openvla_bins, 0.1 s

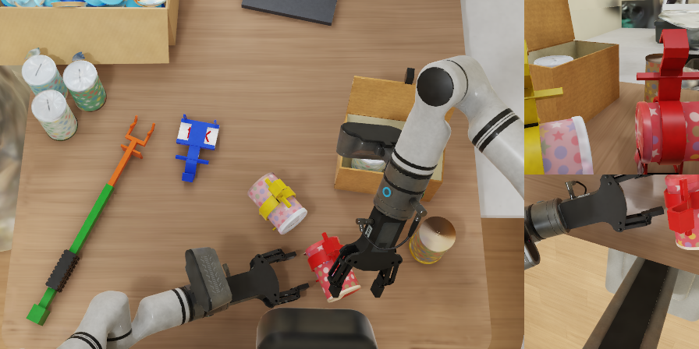R 135 159 1074, -28 83 49, 91 6 41, 62. L 54 169 1303, 87 -19 46, 36 88 -31, 52. Camera 1324, 0 -34 -94

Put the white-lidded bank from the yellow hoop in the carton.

128 128 128 128 128 128 255 119 124 129 127 126 121 216
